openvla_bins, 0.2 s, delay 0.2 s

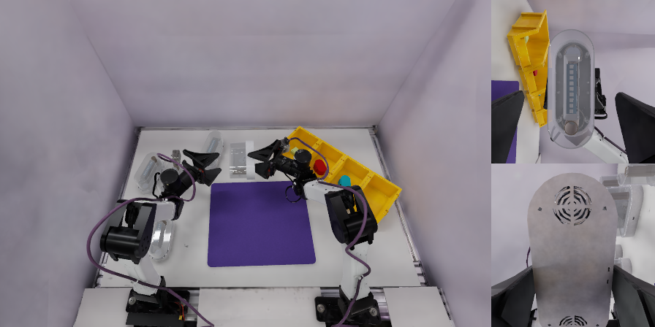R 24 -12 972, -88 -37 29, 2 58 82, 70. L -109 -3 970, 61 -65 45, -1 -57 -82, 93. Camera 989, -1 -55 -84

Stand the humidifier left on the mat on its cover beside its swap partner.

128 128 128 128 128 128 80 139 123 128 129 130 129 254
